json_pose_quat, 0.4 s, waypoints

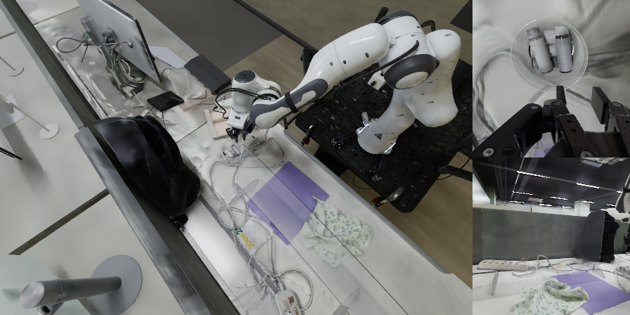R 522 -424 163, 9 4 -100, -95 30 -7, 35. Camera 894 -30 1032, -30 -34 -89, -75 66 0
{"arm": {"position": [0.522, -0.424, 0.163], "rotation": [0.048, -0.592, 0.804, -0.008], "gripper": 0.035}}

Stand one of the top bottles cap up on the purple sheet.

{"arm": {"position": [0.549, -0.445, 0.145], "rotation": [0.046, -0.706, 0.706, -0.042]}}
